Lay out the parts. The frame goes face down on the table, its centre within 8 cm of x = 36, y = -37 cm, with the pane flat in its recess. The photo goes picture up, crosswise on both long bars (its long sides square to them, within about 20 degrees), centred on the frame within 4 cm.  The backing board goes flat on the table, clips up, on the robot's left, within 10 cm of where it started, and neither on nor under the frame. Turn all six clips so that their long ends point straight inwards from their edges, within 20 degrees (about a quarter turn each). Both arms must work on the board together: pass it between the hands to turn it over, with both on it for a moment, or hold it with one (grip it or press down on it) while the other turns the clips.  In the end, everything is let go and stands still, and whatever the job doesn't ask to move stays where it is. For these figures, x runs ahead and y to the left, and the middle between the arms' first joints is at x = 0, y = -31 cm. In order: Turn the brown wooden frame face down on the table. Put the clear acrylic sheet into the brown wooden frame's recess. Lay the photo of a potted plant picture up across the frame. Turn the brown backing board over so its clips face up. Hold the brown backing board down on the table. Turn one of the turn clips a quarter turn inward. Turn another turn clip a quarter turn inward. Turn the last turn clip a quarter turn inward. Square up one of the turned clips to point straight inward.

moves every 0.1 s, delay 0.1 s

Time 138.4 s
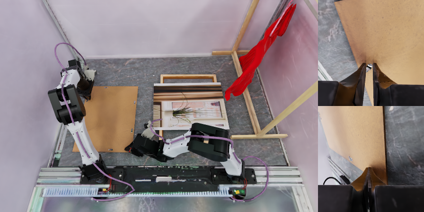C560 R450735327432557546559580488000 L392736403499597523597506475011

R505508499500500496500 L503513494498536502490
R505508500500500496500 L503513493497536502490
R505508500500500496500 L503513492497536502490
R505508500500500496500 L503513491497536502491
R505508499500500496500 L502513491498536502491
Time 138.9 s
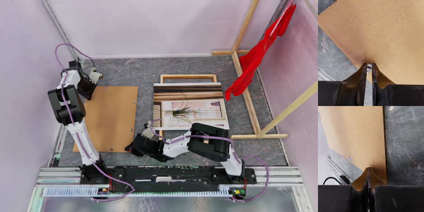C560 R450735327432557546559580488000 L394736401507597522580507440009

R505508499500500496500 L502513491498536502491
R505508499500500496500 L501513491497537502491
R505508500500500496500 L501513491497537502491
R505508500500500496500 L500513491497537502491
R505508500500500496500 L499513491498536501492
